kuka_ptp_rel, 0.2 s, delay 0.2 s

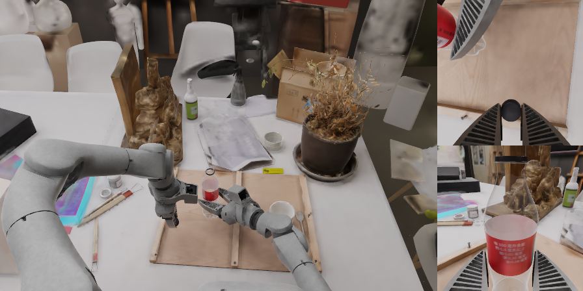R joints -51 1 -18 -62 -5 -7 29, 695 96 103, 67 66 -34, 71 -71 1, 70. L joints -30 39 128 -92 -42 41 -33, 584 209 102, 20 -1 -98, -98 -4 -20, 29. Camera -173 28 1082, 76 3 -65, 4 -100 0

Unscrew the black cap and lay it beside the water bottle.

R: PTP_REL {A1 -1.06, A2 -0.50, A3 0.17, A4 -2.26, A5 0.06, A6 -1.03, A7 0.31}
R: GRIP(110.3)
L: GRIP(0.0)
